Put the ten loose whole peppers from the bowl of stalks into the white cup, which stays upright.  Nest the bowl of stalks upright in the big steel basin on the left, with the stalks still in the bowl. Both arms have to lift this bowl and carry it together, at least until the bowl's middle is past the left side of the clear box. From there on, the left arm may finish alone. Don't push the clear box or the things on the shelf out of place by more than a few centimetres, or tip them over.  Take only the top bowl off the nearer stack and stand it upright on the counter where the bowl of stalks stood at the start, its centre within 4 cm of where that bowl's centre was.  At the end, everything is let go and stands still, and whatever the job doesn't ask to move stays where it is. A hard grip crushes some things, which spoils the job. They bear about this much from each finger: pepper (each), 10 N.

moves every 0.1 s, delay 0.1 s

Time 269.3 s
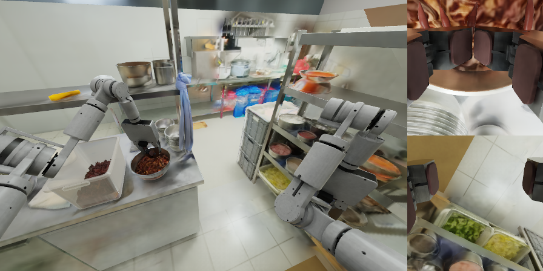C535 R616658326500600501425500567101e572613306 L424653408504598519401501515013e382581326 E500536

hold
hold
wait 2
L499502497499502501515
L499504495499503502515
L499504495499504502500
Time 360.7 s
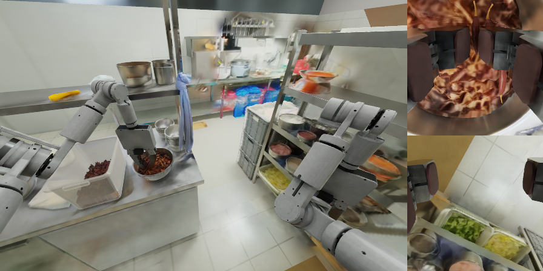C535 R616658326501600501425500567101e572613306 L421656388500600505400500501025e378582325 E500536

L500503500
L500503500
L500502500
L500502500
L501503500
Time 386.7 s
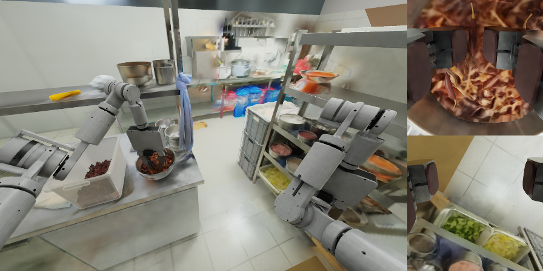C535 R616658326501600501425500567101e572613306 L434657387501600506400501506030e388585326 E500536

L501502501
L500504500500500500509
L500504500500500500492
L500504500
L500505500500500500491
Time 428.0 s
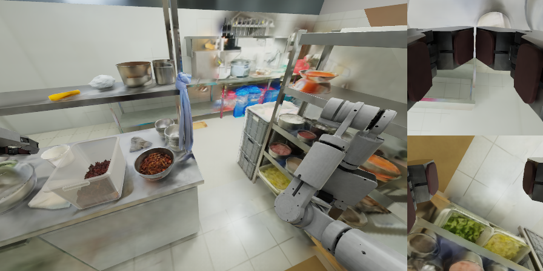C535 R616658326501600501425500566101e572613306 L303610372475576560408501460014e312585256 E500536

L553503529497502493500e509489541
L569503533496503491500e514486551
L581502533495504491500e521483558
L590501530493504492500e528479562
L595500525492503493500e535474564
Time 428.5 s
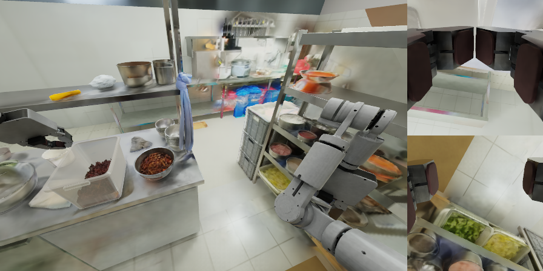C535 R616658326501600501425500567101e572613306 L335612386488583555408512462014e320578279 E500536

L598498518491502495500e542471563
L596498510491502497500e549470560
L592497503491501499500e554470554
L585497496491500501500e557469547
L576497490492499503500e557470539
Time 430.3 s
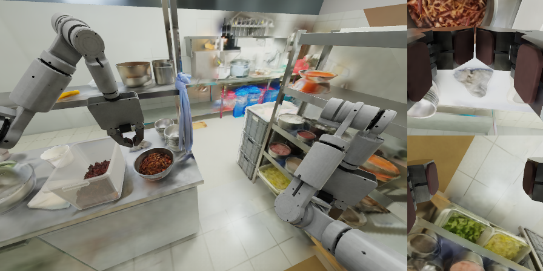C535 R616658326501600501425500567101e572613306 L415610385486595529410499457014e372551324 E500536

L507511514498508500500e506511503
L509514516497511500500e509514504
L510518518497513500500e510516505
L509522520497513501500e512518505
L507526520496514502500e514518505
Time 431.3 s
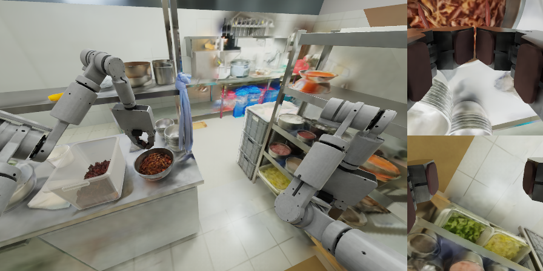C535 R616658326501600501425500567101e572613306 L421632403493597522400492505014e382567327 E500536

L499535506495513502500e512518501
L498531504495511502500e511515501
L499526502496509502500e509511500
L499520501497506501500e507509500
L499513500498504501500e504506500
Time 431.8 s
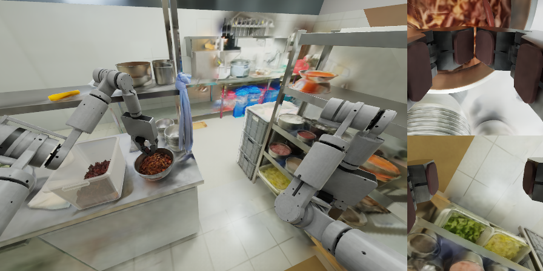C535 R616658326501600501425500567101e572613306 L420647406494599516404490526014e387575328 E500536

L501505499e502502500
L500501500
hold
hold
hold
L501504495500497500540
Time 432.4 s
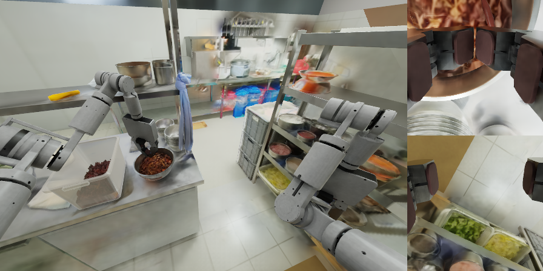C535 R616658326501600501425500567101e572613306 L420649406494599515405489528014e387576328 E500536

L501507490500495500540
L501509488500494500525
L501508489500494500511
L501509494
L500511498
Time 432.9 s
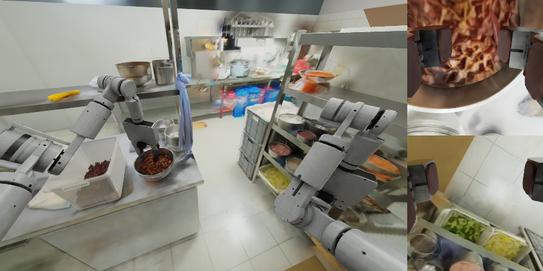C535 R616658326501600501425500567101e572613306 L421653401492599514403489520065e386580327 E500536

L500509500
L500507500
L500504500
L499503500
L501502500500500501493
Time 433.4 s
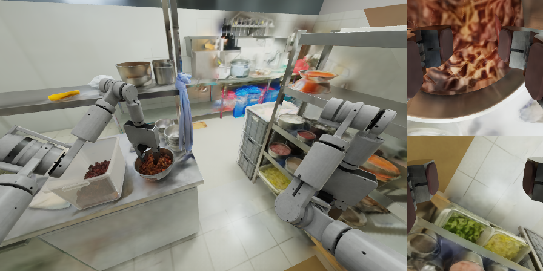C535 R616658326501600501425500567101e572613306 L421656401492599514403490520064e386582327 E500536

L504502499500500501494
L505502499500500502500
L505502499501500503492
L505501499501500503486
L505501499500500503495
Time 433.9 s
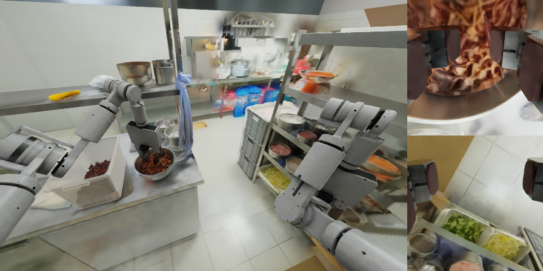C535 R616658326501600501425500567101e572613306 L423656401490598515403487520038e388582327 E500536

L505502499500500504500
L506502499501500504492
L504501499501501502492
hold
L500496500
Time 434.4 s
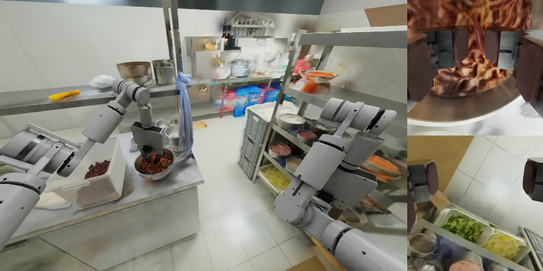C535 R616658326501600501425500567101e572613306 L425657401484597517404481520029e392582327 E500536

L500490500
L500489503500500494494
L500491505500500489493
L500493505499499487493
L499493506499499487500
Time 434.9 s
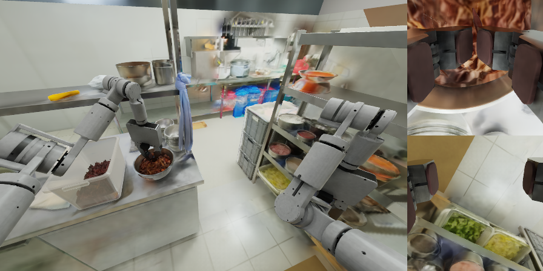C535 R616658326501600501425500567101e572613306 L425653402493598516403490520018e388581327 E500536

L499496503500500492500
L498499501
L500501500500500500509
hold
hold
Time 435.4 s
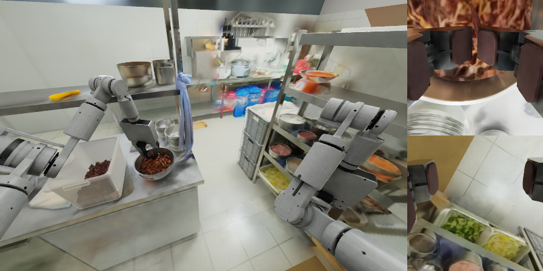C535 R616658326501600501425500567101e572613306 L424651403503599516402500520013e382582326 E500536

hold
hold
hold
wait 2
L499502498499493500514
L497505495499486500514
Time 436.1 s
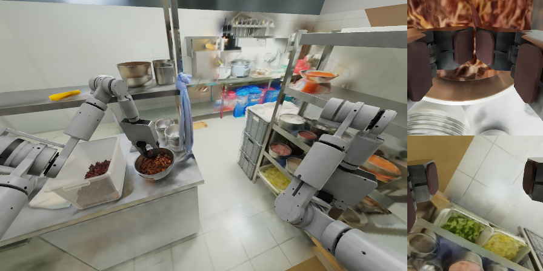C535 R616658326501600501425500567101e572613306 L425652403503599516402500518019e383582326 E500536

L498506494499484500500
L498506494499485500500
L499503497499492500500
L499504499
L500506499
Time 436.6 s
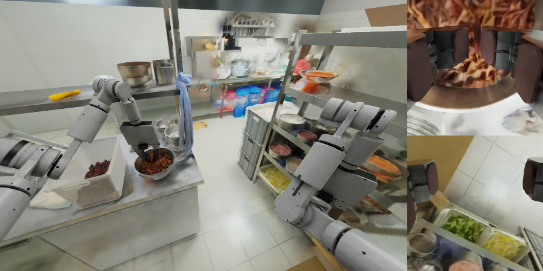C535 R616658326501600501425500567101e572613306 L424654400500599514400500496027e384584326 E500536

L499507498
L499507498
L499505499500500500506
L500504500
L500504500
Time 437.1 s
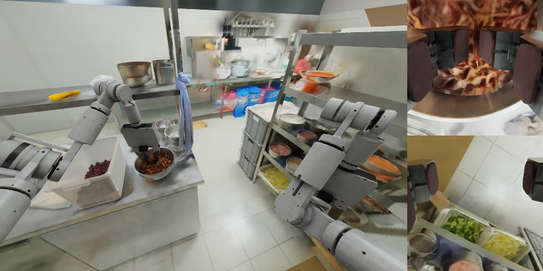C535 R616658326501600501425500567101e572613306 L424657399500599514400500497025e384586325 E500536

L500504500
L500504500500500500495
L500504500500500500495
L500503500500499500506
L500502499500499500494
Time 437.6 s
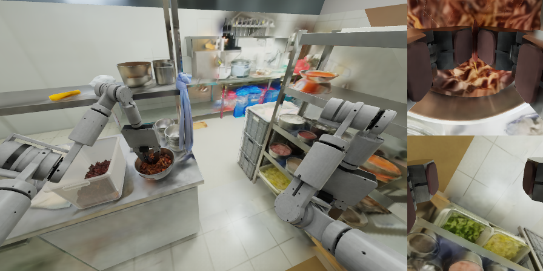C535 R616658326501600501425500567101e572613306 L424658400500599514400501497018e384587325 E500536

L500502499500500500493
L500503500
L500503500500500500506
L499503500
L500502500
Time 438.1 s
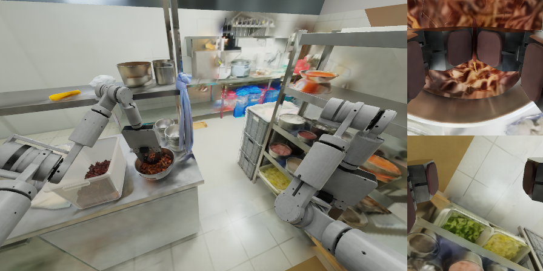C535 R616658326501600501425500567101e572613306 L425659400500599514400501497010e383587325 E500536

hold
hold
L499500500
L499498500
L500497500
L500497500
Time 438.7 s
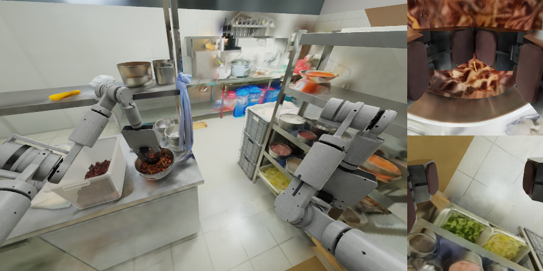C535 R616658326501600501425500567101e572613306 L424659400500599515400501496012e383587325 E500536

hold
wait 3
L500498499
L500496500
L500493500
L500491500
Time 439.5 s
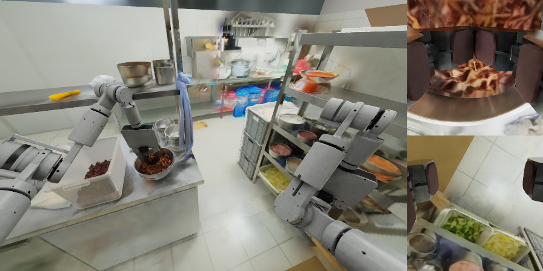C535 R616658326501600501425500567101e572613306 L424658400500599514400501496013e383586325 E500536

L500489505
L500489509
L500489509
L500491508
L500495504
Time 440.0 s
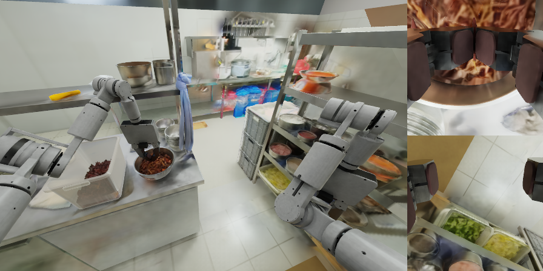C535 R616658326501600501425500567101e572613306 L424653402500599514400501496013e385582326 E500536

hold
hold
hold
L503502495499500500500
L505503490497500500500
L505504488496500500500
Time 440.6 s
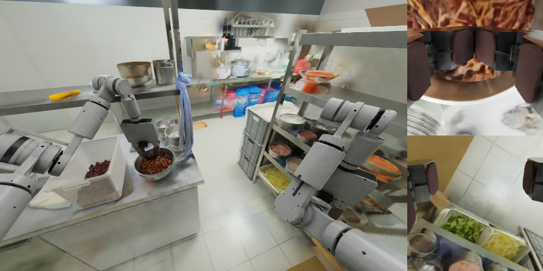C535 R616658326501600501425500567101e572613306 L424652402500599513400501496013e386581327 E500536

L505504488497500500500
L504504489497500500500
L504503491
L503502494
L501505497
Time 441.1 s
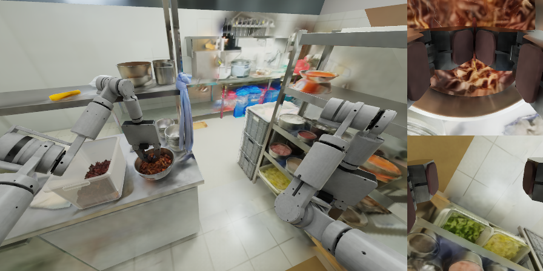C535 R616658326501600501425500567101e572613306 L425654397499600508400500495013e388581327 E500536

L500507499
L500508500
L500505500
L500505500
L500505500
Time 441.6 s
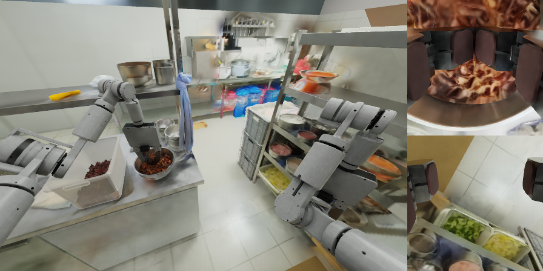C535 R616658326501600501425500567101e572613306 L426657396499600508400500496013e388583327 E500536

L500506500
L500504500499500500515
L500502500499500500515
L500501501500500500506
L500501502
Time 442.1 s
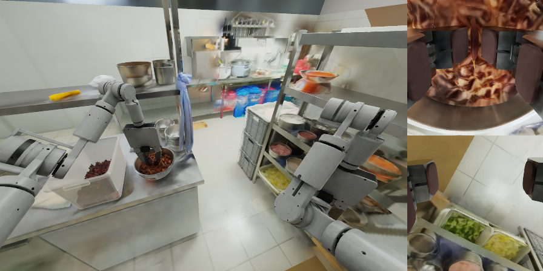C535 R616658326501600501425500567101e572613306 L426658396500600507400500495024e388583327 E500536

L500502501500500500494
L500503500500500500494
L500502500500500500509
L500503500500500500495
L500503500500500500494
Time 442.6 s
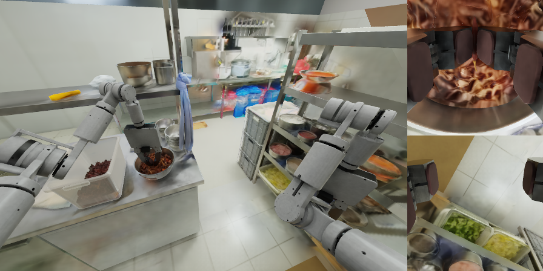C535 R616658326501600501425500567101e572613306 L426659397500600508400500496017e388584326 E500536

L499504500
L500503500
L500503500
L500503500500500500507
L500502500
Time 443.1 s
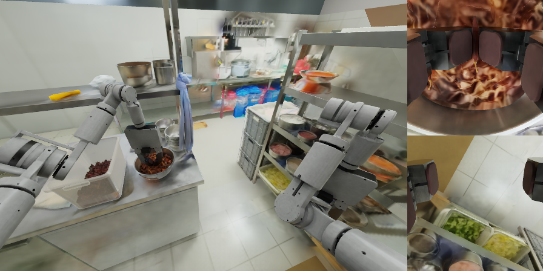C535 R616658326501600501425500567101e572613306 L427660396500600508400501496012e388585326 E500536

hold
L500499500
L499498500
L499497500
L500496500
L500498500
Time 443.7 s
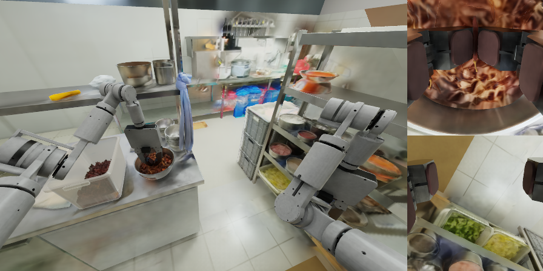C535 R616658326501600501425500567101e572613306 L427659397500600508400501496012e388584326 E500536

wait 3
L500498500
L500495500
L500493500
L500491500
L500490504
L500489508
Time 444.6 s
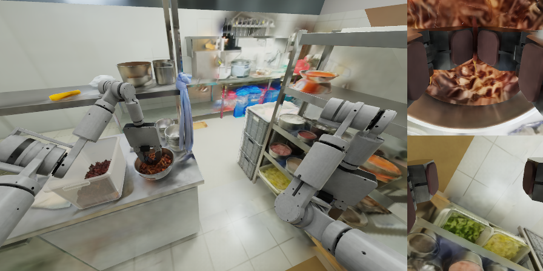C535 R616658326501600501425500567101e572613306 L426656396500600507400500496012e388582327 E500536

L500489509
L500491508
L500495504
hold
hold
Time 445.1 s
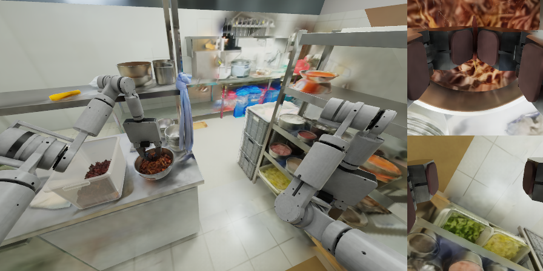C535 R616658326501600501425500567101e572613306 L426652399500600507400501496012e391577328 E500536

hold
L500496501e500497500
L500483502502497500500e496492501
L499468503505493501500e491485501
L498455502508490501500e486479500
L495448499509488501500e483475499
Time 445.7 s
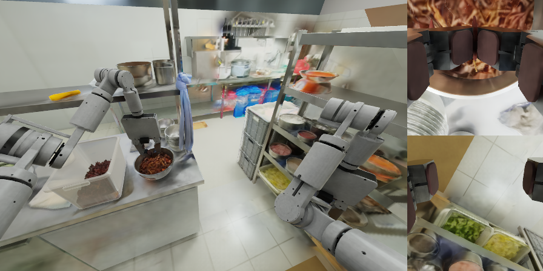C535 R616658326501600501425500567101e572613306 L426643400499599512401500488012e389572328 E500536

L492447494509488502500e482471498
L490449488509488502500e482469497
L487454484508488503500e482470495
L485461483507488503500e485472495
L486469483506490503500e487477495
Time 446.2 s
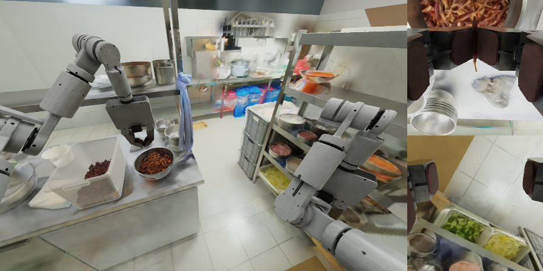C535 R616658326501600501425500567101e572613306 L422618395491596525406500465012e380559327 E500536

L488478486504493502500e489482495
L492488492503496501500e493489497
L496496497e497496499
hold
hold
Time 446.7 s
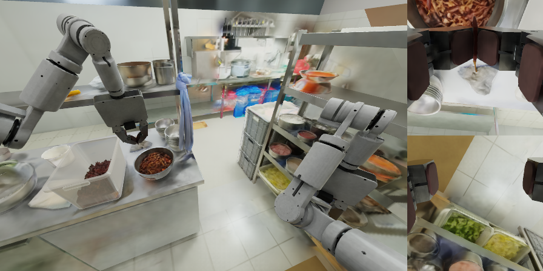C535 R616658326501600501425500567101e572613306 L418610390486594530410501457012e375552325 E500536

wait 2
L496500501e498500499
L487500505501500499500e488503497
L474500510502501497500e474508493
L460500512503502496500e461513487
L447500513505502496500e451518481
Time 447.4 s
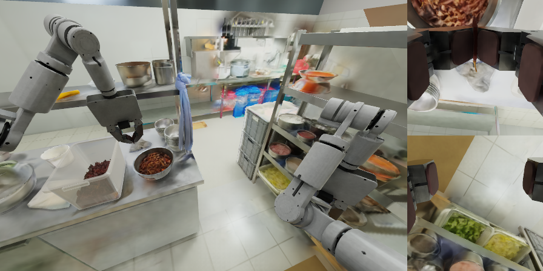C535 R616658326501600501425500567101e572613306 L410610392489594532410503458012e367554322 E500536

L434500512506502496500e444522473
L423501509507501497500e439525465
L414502503509501499500e438528456
L407502496510500501500e440530448
L402502488509499502500e445530441
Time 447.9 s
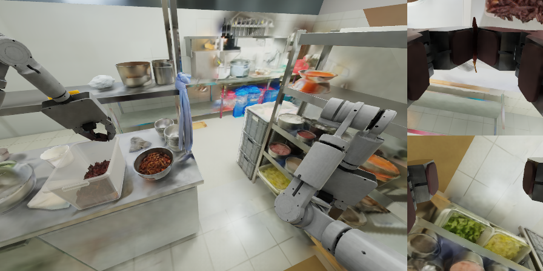C535 R616658326501600501425500567101e572613306 L373610396494589545408512463012e339566305 E500536

L401502480509498504500e451529437
L402502473508497506500e458528433
L408502466507497508500e467524434
L417501462506496508500e475522436
L428500462504496508500e482518443
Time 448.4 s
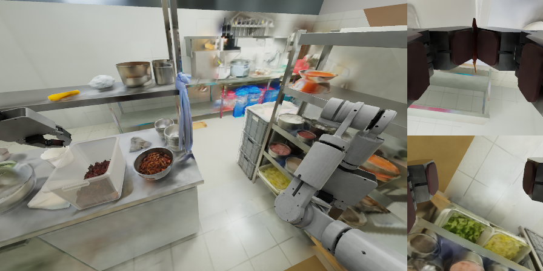C535 R616658326501600501425500567101e572613306 L324610384484580557408508463012e317579273 E500536

L442500465503497507500e488513452
L458499473502498506500e493510463
L476500483501498504500e497506479
L491499494e499502492
L498500499
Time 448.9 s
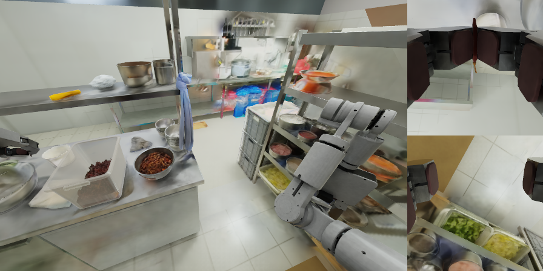C535 R616658326501600501425500567101e572613306 L301610371473576559409500459012e311585254 E500536

hold
hold
hold
L500500504e500500501
L498501517502501499500e501500504
L494502534503502498500e502502507
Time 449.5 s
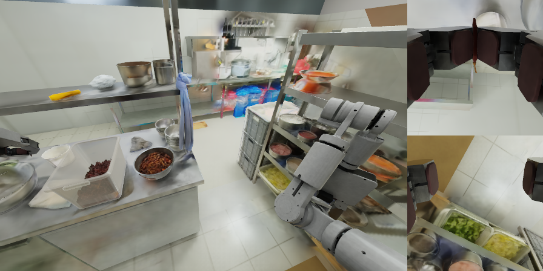C535 R616658326501600501425500567101e572613306 L301609373473575560409500459012e312585254 E500536

L489509546504502497500e503502513
L484514557505501497500e505505515
L478525560504500498500e506507518
L472532561504499499500e508509520
L465543557504498500500e509513519
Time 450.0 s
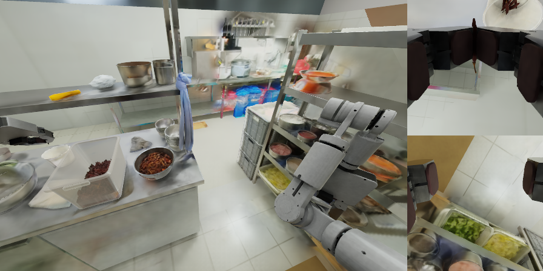C535 R616658326501600501425500567101e572613306 L292614401478570568408508462012e314587261 E500536

L460553550503497501500e511515518
L458561539501496503500e511517517
L458563529500496504500e512517515
L461562518499496504500e511517512
L466556509499496504500e510516509
